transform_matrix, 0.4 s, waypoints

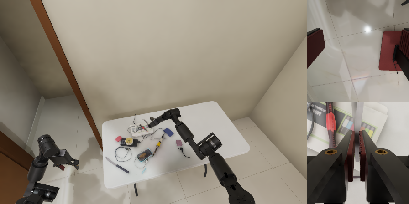R 751 -72 73, 39 32 -86, 62 -78 0, 5. L 369 465 143, -2 0 -100, 2 -100 0, 84. Camera -57 -56 1200, 70 -4 -72, -4 -100 1
right matrix: 0.674 0.624 0.394 0.751 0.537 -0.781 0.318 -0.072 0.506 -0.002 -0.862 0.073; gripper: 0.005
left matrix: 1.000 0.018 -0.015 0.369 0.018 -1.000 -0.003 0.465 -0.015 0.003 -1.000 0.143; gripper: 0.084

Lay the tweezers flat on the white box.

right matrix: 0.674 0.624 0.395 0.754 0.538 -0.781 0.317 -0.072 0.507 -0.001 -0.862 0.062; gripper: 0.002
left matrix: 1.000 0.017 -0.015 0.369 0.017 -1.000 -0.002 0.465 -0.015 0.002 -1.000 0.143; gripper: 0.085
